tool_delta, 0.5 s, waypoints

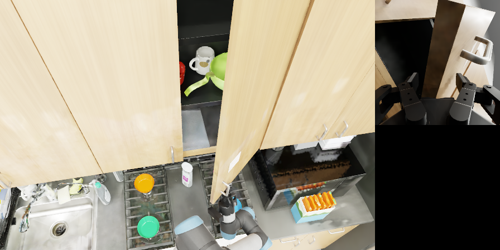R 160 1203 569, -10 -84 53, 51 -50 -69, 60. Camera 1741, -1 80 60, 100 1 0

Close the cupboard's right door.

R521408554512497457510
